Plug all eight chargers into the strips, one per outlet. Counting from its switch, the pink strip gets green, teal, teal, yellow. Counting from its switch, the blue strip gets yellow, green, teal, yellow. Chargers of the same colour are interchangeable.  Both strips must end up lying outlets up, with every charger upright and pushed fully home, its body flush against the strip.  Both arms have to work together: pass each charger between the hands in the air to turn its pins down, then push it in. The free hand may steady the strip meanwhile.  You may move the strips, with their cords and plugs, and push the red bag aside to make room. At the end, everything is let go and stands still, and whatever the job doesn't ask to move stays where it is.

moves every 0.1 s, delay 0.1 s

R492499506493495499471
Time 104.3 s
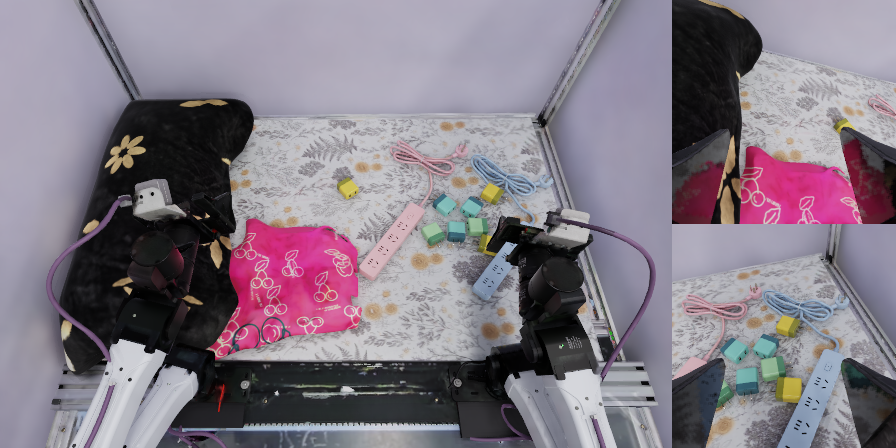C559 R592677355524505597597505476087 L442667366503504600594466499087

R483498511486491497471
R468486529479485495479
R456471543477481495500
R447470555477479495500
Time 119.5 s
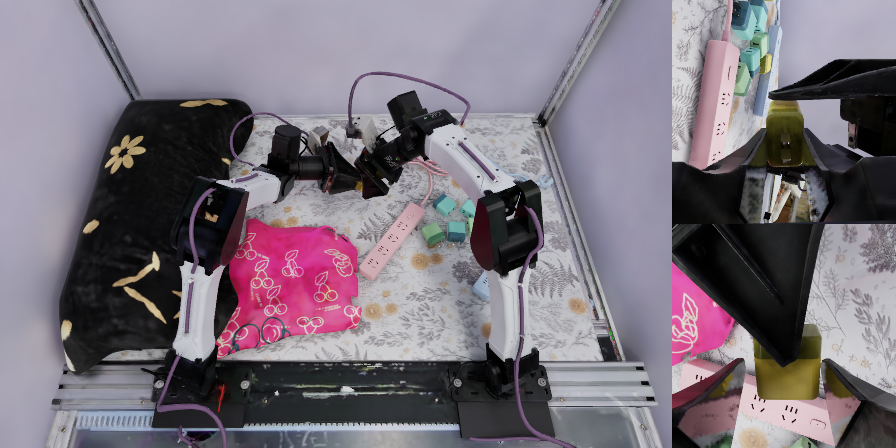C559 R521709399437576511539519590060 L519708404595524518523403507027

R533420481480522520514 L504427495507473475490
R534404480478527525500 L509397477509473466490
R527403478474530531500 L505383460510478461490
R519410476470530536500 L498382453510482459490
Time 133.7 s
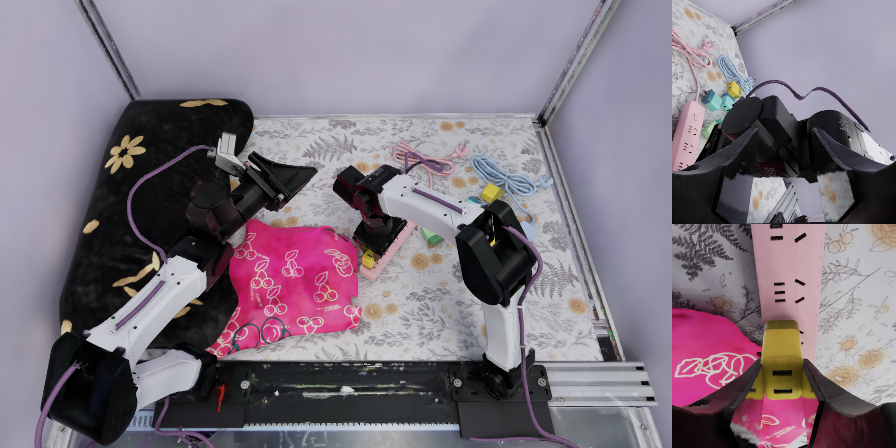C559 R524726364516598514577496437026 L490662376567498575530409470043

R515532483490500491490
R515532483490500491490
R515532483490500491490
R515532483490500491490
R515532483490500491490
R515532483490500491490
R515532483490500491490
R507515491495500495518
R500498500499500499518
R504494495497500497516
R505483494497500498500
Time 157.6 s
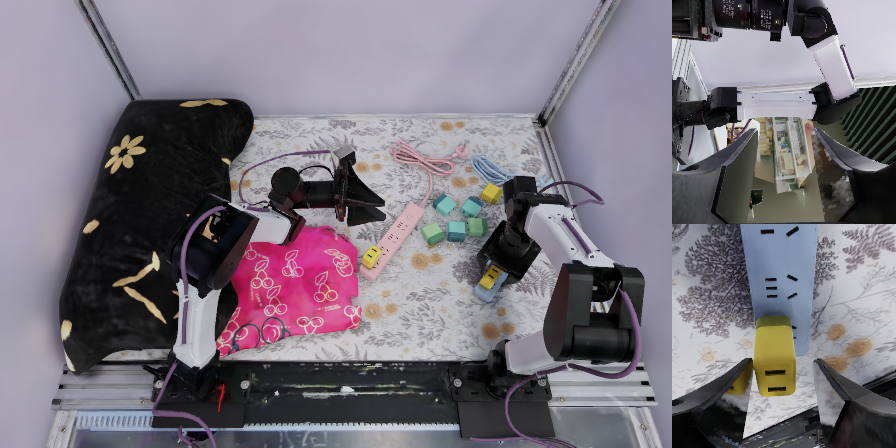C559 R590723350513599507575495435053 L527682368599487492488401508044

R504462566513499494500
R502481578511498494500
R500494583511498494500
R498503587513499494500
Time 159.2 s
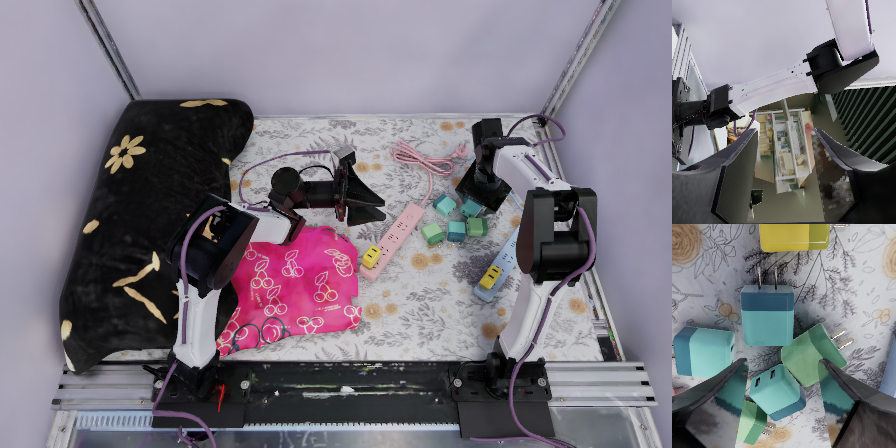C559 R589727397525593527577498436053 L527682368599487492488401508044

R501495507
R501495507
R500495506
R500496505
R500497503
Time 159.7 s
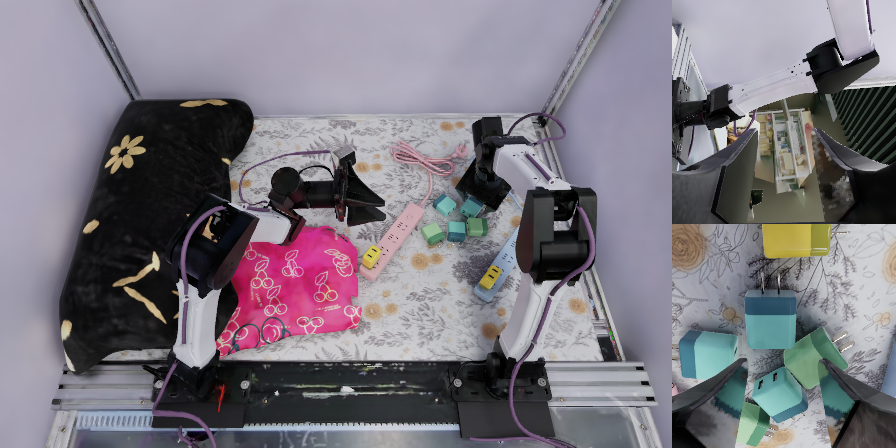C559 R589727398526592528577498436053 L527682368599487492488401508044

hold
hold
hold
hold
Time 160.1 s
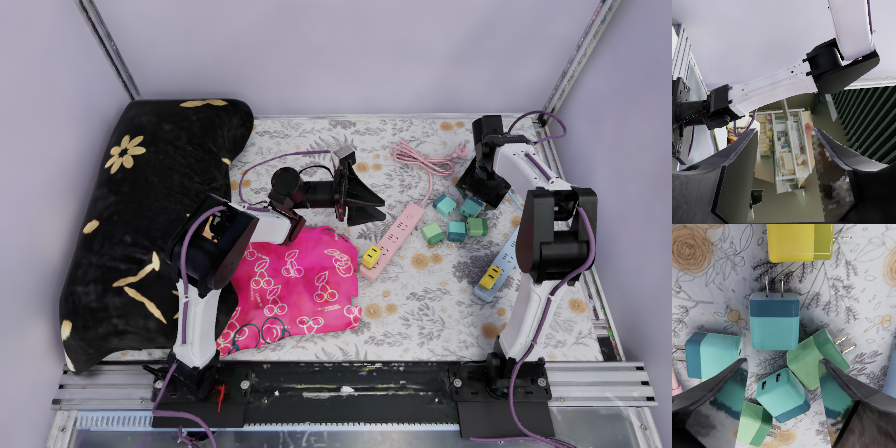C559 R589726399526592529577499436053 L527682368599487492488401508044

R500502501
R500504504501501499500
R500508508
R500511512
R501515513
R502516512502500499500
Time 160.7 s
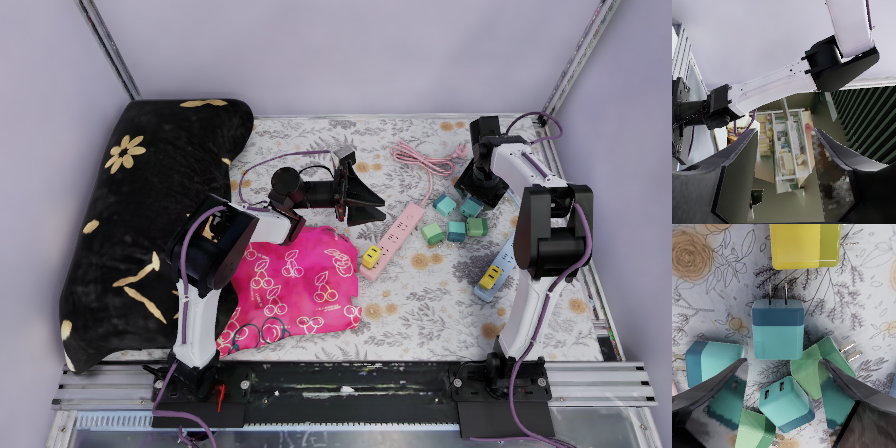C559 R589729401527592529576498435053 L527682368599487492488401508044

R504517509
R505517507
R506517503
R506518498498501500500
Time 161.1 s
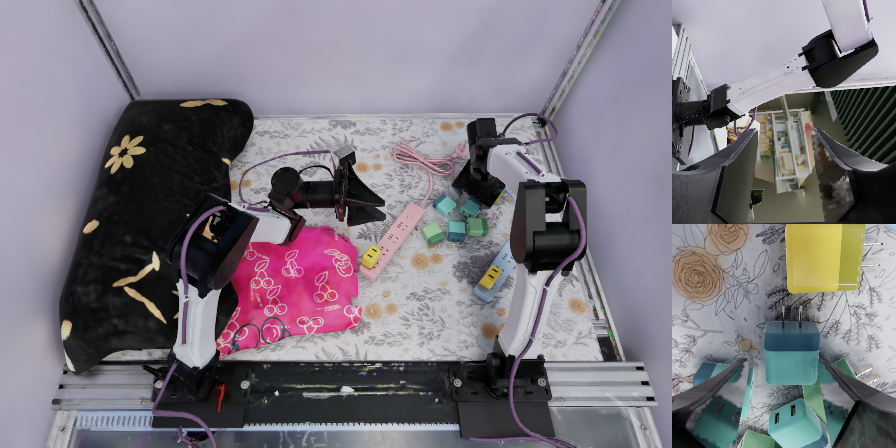C559 R590733405527591531576500435053 L527682368599487492488401508044

R505516494497500500500
R503515493497500500500
R502515493497500501500
R502515493497500501500
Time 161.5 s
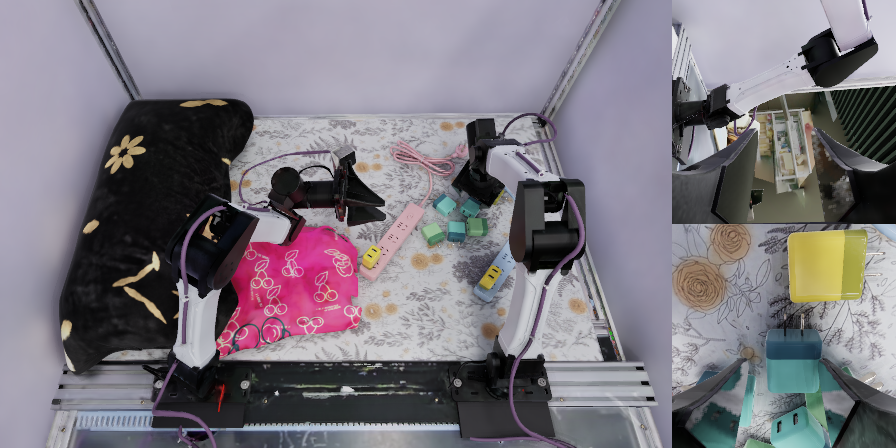C559 R590733405528590532576500435053 L527682368599487492488401508044

R502515492496500501500
R502515492496499501500
R502514492496499501500
R502514492497500501500
R499507481492499502500
R496500470488499502500
R494480471491497503500
R491461474494496504500
R494460485499497504500
R497459500506498503500
R498471503506499502500
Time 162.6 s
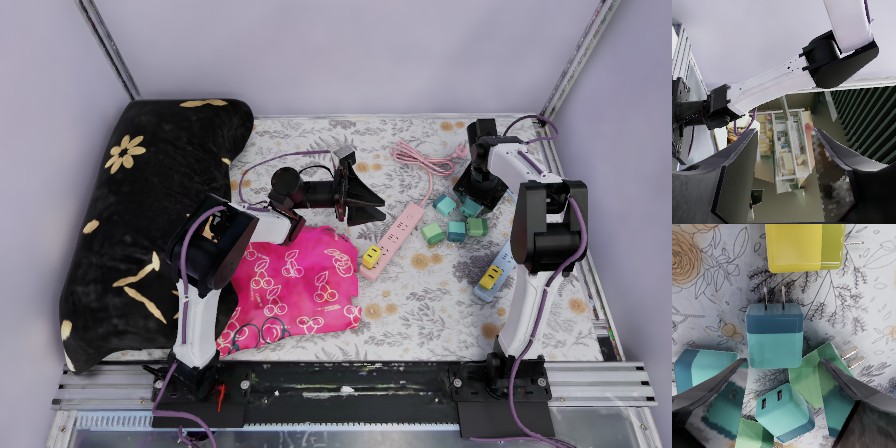C559 R590730400527593526576496435053 L527682368599487492488401508044

R498485498502499502500
R498490497
R498490497
R498490497
R498490497
R498490497
R498491497
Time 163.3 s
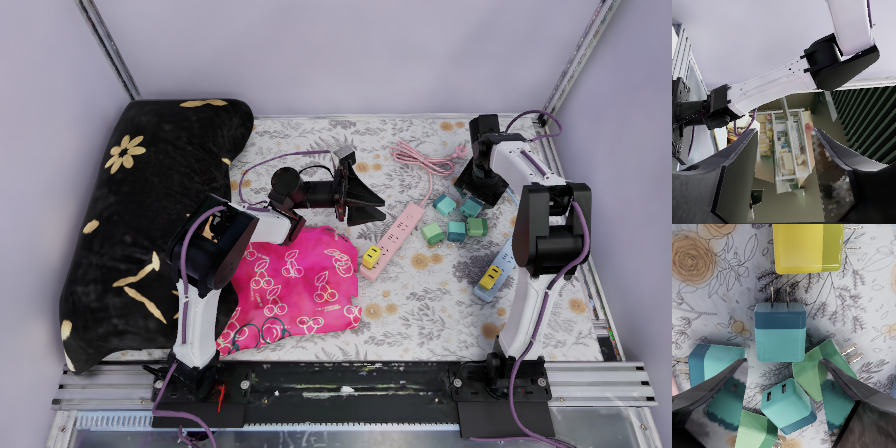C559 R589728401527592528576498435053 L527682368599487492488401508044

R498491497
R498491497
R499495497
R500499497
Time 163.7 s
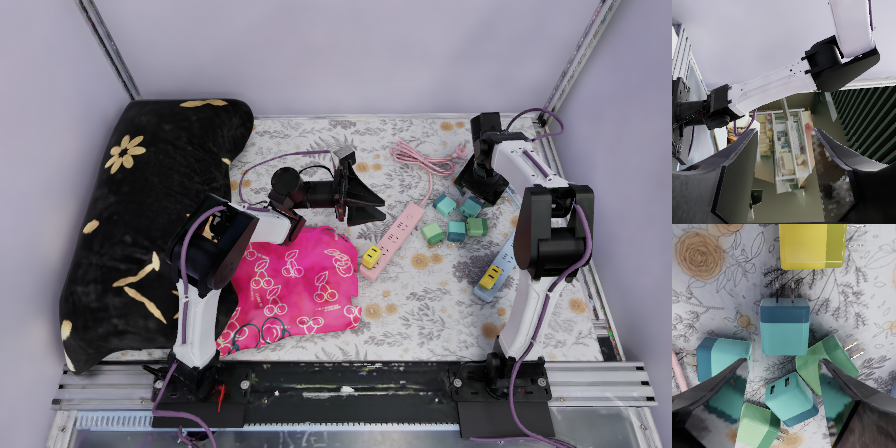C559 R589726401525592530577500436053 L527682368599487492488401508044

R501503497
R501503498
R500503498
R500503499
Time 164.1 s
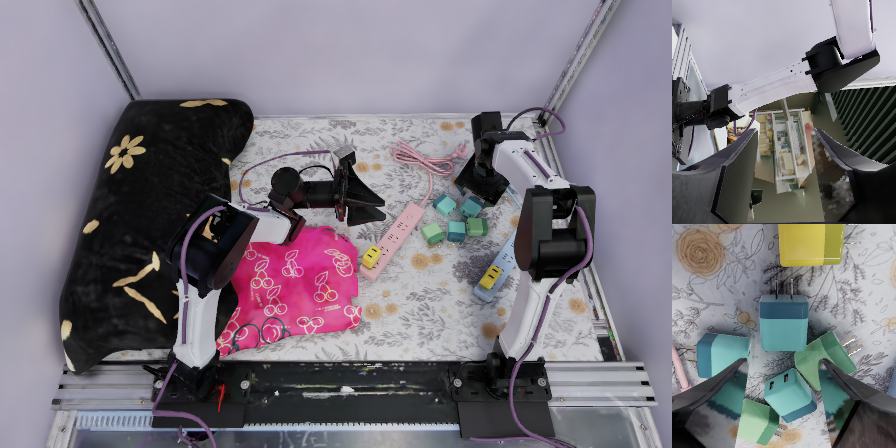C559 R589725400525592530577500436053 L527682368599487492488401508044

R500503499
R501503499
R501503499
R500502499
R500502500
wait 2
R501506500497500502500
R501510500495500504500
R504517504495500504500
R507524509495501504500
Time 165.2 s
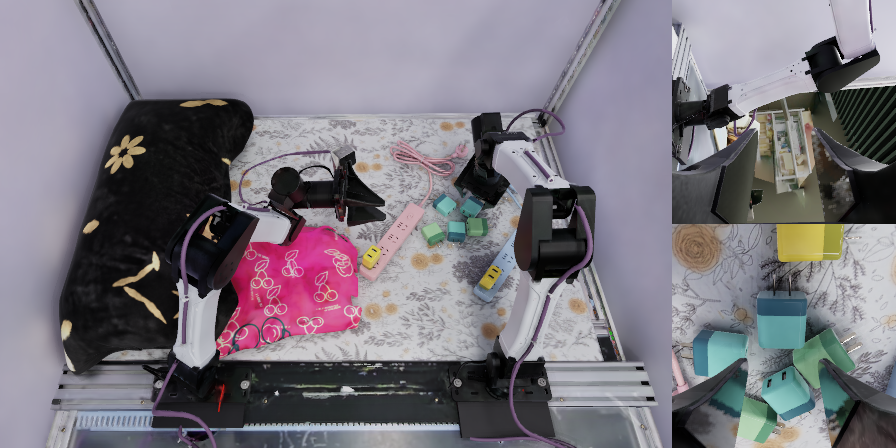C559 R589726400524593528577500436053 L527682368599487492488401508044

R507526512497501502500
R505525513
R503519513
R502515513502500500500
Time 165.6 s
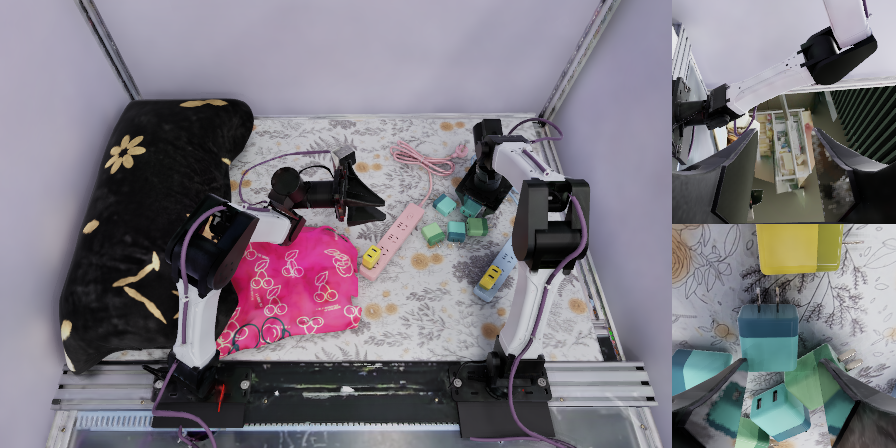C559 R590733399522595522577497436053 L527682368599487492488401508044

R502514510
R502512507
R502509506
R502506507
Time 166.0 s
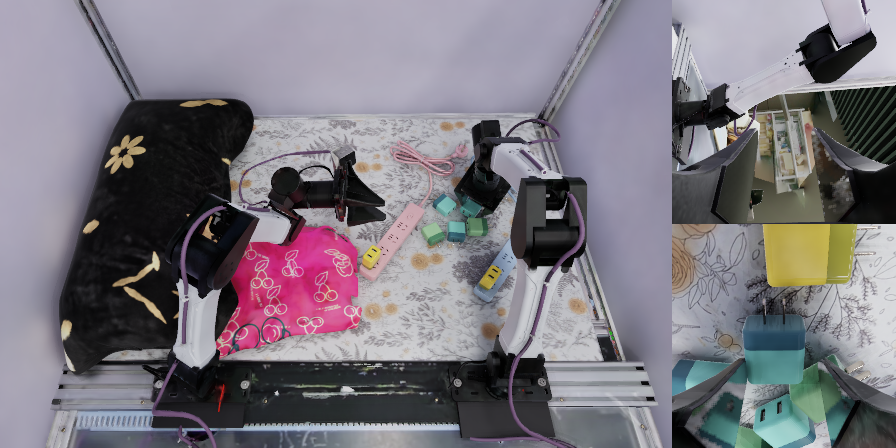C559 R590735401522595522577497436053 L527682368599487492488401508044

R502506507
R502506506
R502503505
R501499504
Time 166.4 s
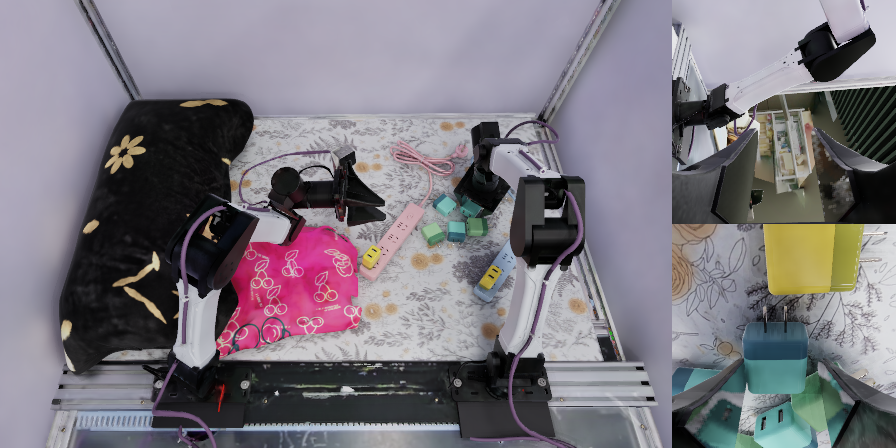C559 R591737401522595522577497436053 L527682368599487492488401508044

R500496504
R500496504
R500496503
R500497502
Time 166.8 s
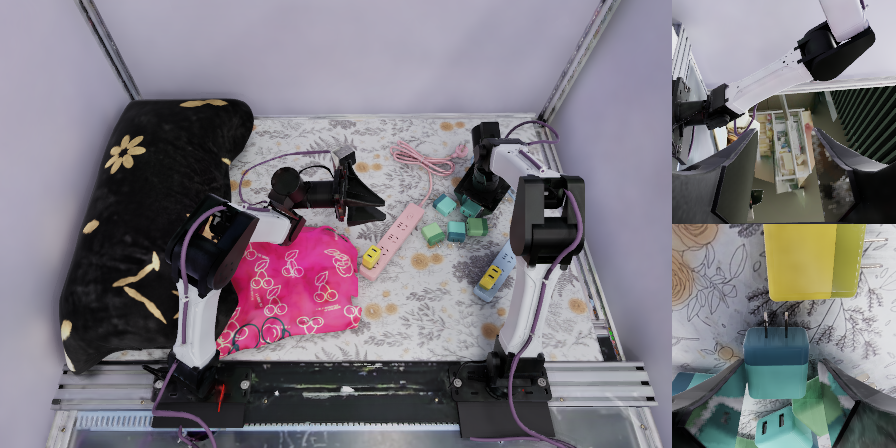C559 R591737402522595523576498436053 L527682368599487492488401508044

hold
hold
hold
R500500499500500500473 L507522503506500508526
R500500499500500500473 L514544506511499516526
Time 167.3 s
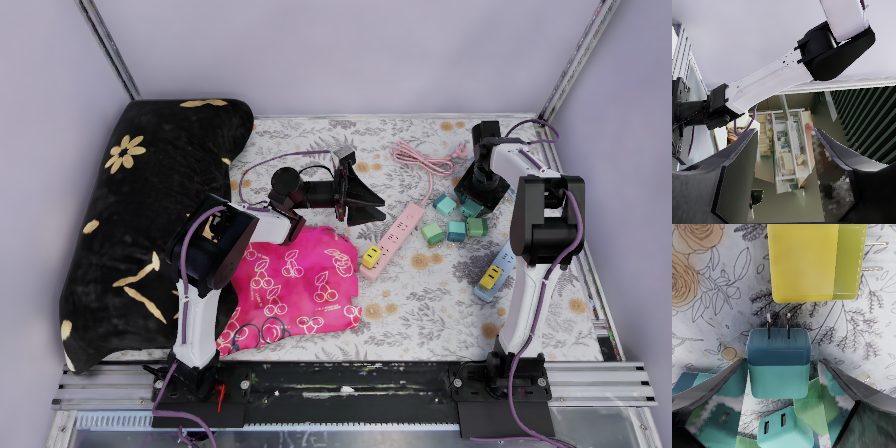C559 R591737402522595523576498436046 L527683368599488492489401508051

R499499498500500500480 L521558501520504522519
R499499497499500500486 L526561494527510525500
R499493492497499500486 L531546487528513521500
R499487487494499500486 L533534483527514517500
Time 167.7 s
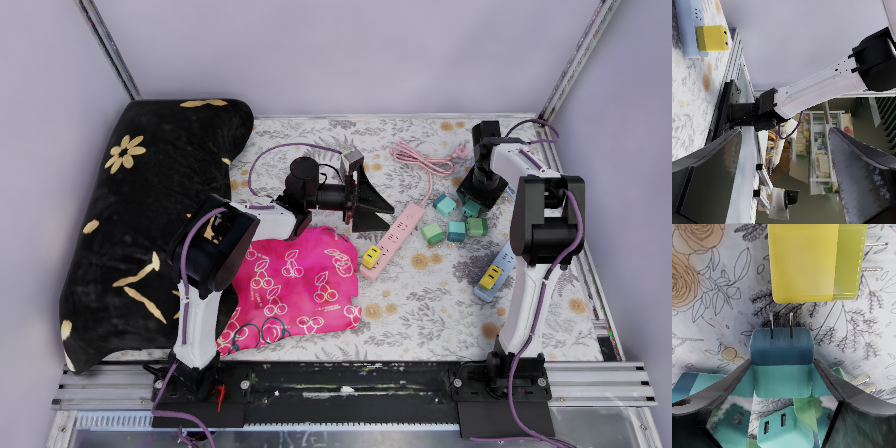C559 R591737402522595523576498436041 L533695369599507490506400493069

R491467489497488501490 L531526481519512511500
R483448493501478501490 L530521483512510506500
R466438480505461501490 L519520489506507504500
R451430467509448501490 L510520495502504503500
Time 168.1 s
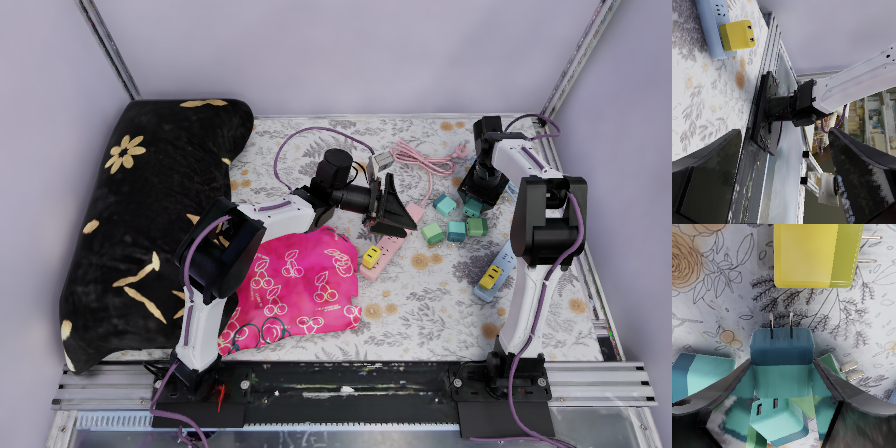C559 R590732401520595523582496444041 L542698364597518482513405472069

R440435449511438500490 L504520499500503503500
R438448438511433499490 L503516501
R445466435513432496490 L503515500
R451476437515432495490 L503514501
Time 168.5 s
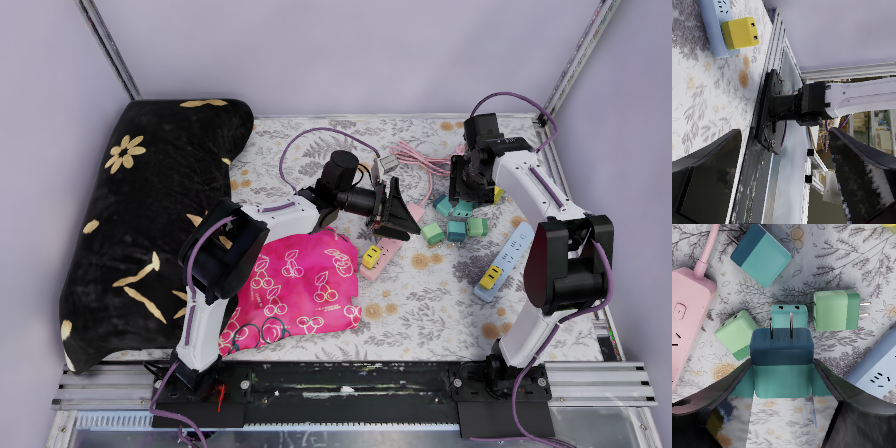C559 R574711387502592540600500496041 L544699363596520482515405471069

R456485438518433495490 L502512500
R459488441521434495490 L501507498
R465494452519449497490 L500501497
R470498462516464498490 L500496497
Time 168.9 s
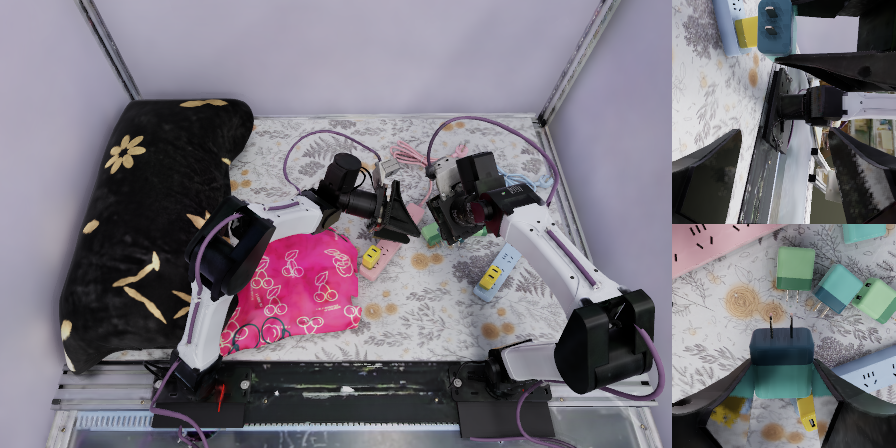C559 R561706363477585548579488560041 L544704364596522481516406472069

R464498483510478500490 L500496497
R458498496505487501490 L500497498
R461498504503492501490 L500498499
R469497507502496501490 L501498499
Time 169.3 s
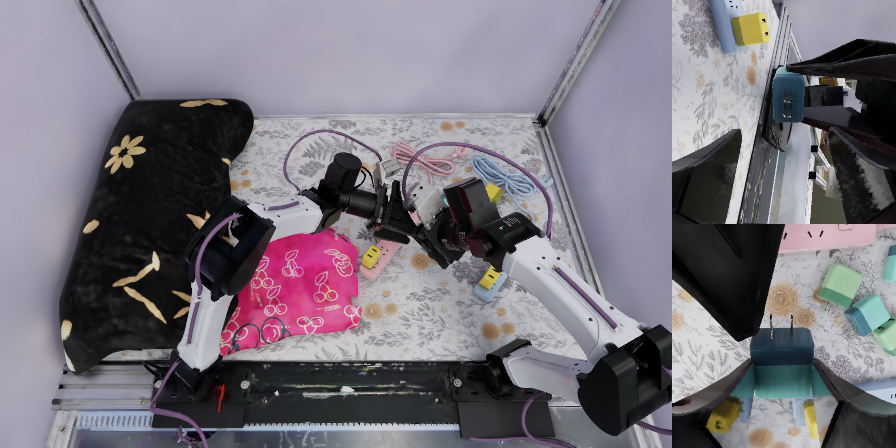C559 R552706358468582547565483574041 L544703363595522479515405471069

R481493509503500503490 L501498500501500499485
R487491508504501503490 L501498500501499499485
R490493507503501503490 L501498500501499499489
R492494506503501503490
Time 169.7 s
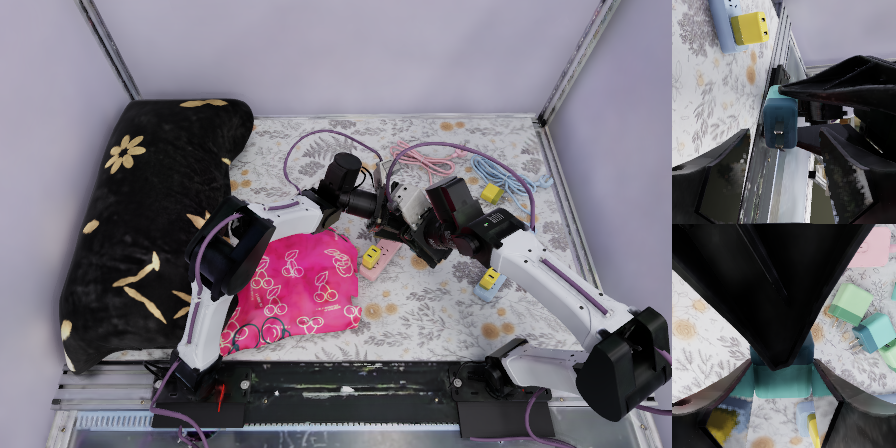C559 R547706358467583546562483577041 L544703363595521479515405471055

R492495505502501503490
R493495505502502503490
R493495505502502503490
R494495505502501503490
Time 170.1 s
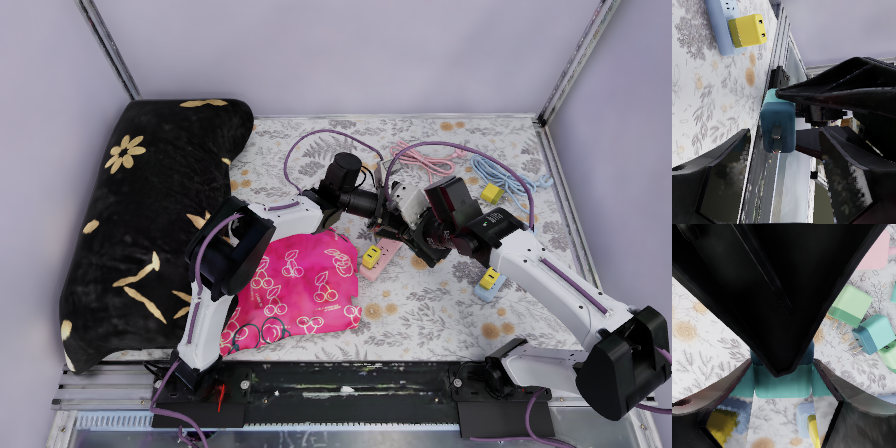C559 R546705359466582546563483576041 L544703363596520479514406470055

R496497504
R498498502 L499501500
hold
hold
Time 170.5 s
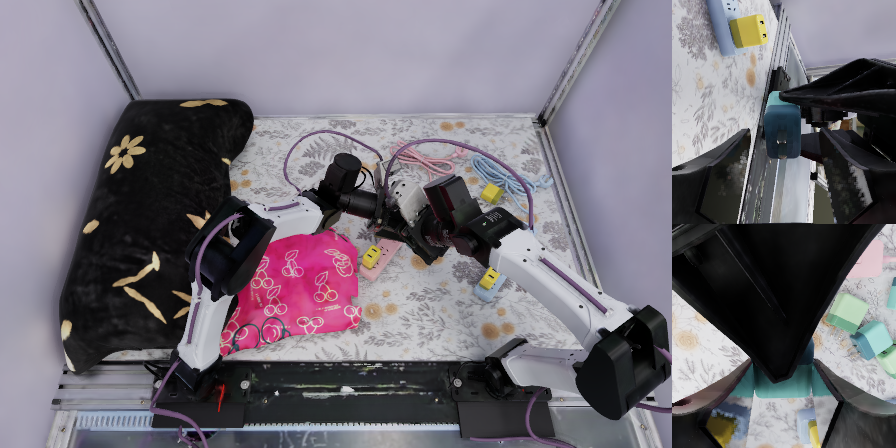C559 R545704360465581548563483575041 L544703363596521480514406470055

hold
hold
L499499499500500500460
L499499499500501500460
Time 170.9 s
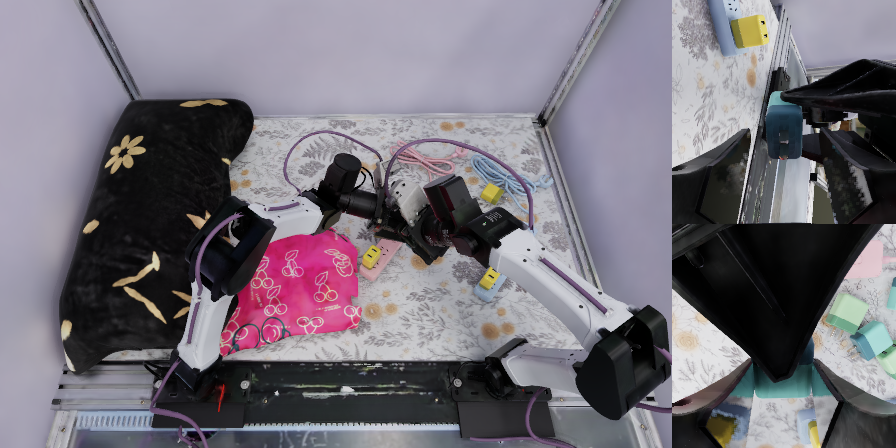C559 R545704360465581548564483575041 L544703363596521480515406471044

L500499499500501500469
L500498500500500500486
R500501499500500500518 L500498500500500500486
R500501499500500499518 L501498500500501500486
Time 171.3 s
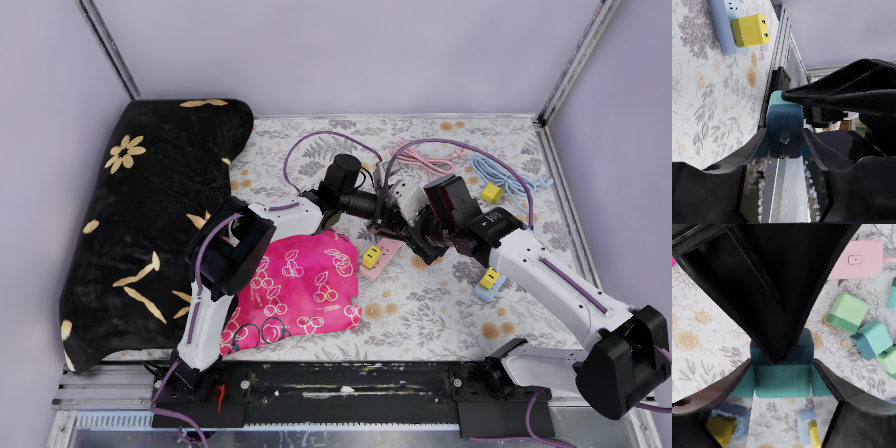C559 R545704360465581548564483575041 L544703363596521480515406471027

R501500499500500499516 L500498500
hold
R503499490496500500500 L499495501500500499490
R506499482493499499500 L499491503500500498490
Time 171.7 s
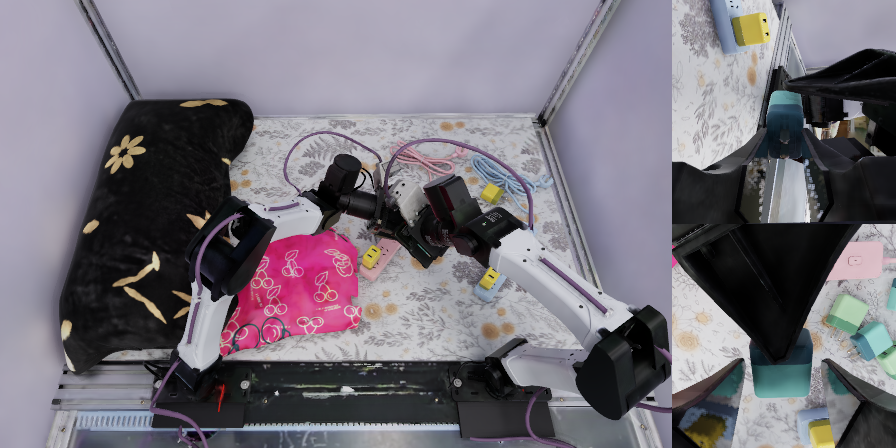C559 R545704360465581548563483575057 L544704363596522480515405472027

R505483473489503510520 L499472512499494491490
R504468465486506521520 L500453520497488484490
R507452465483514537515 L496430520493484474490
R511444468481521547500 L491414518489482467490
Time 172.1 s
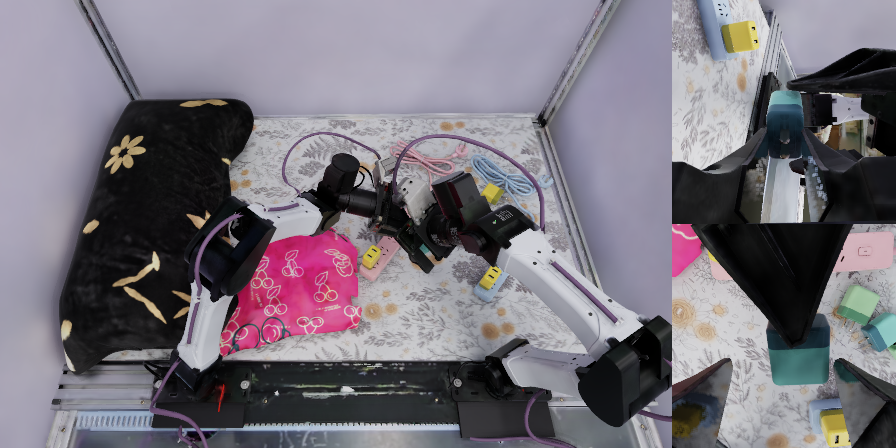C559 R546698356459579545568493573077 L545699364597516483511404476027

R511448473479522553500 L485421512488485468490
R506454475477519557500 L481431507489489471490
R504461482477515559500 L482453504493492479490
R505467487476512561500 L486470504496494486490
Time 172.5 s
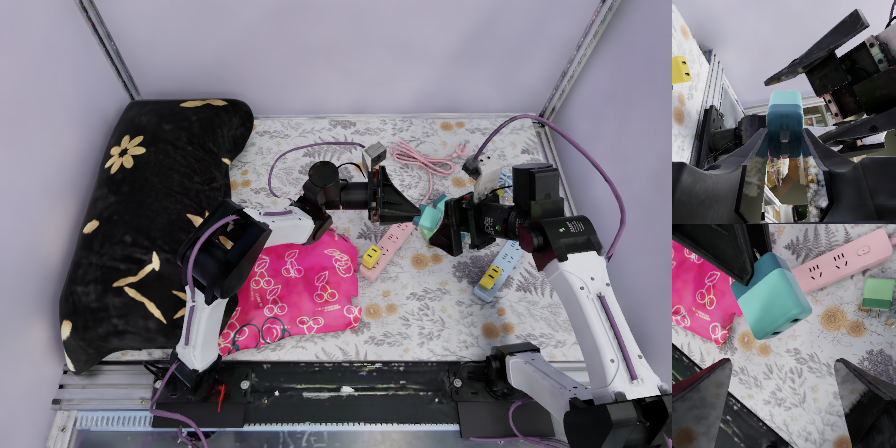C559 R555681354440559554580535549077 L543682365599491494491401488027

R509473499480512559500 L490481506499495491490
R512473511484513555500 L492486508500495494490
R500475512486507549500 L493490509500495496490
R489476510488500545500 L493492509500495496490
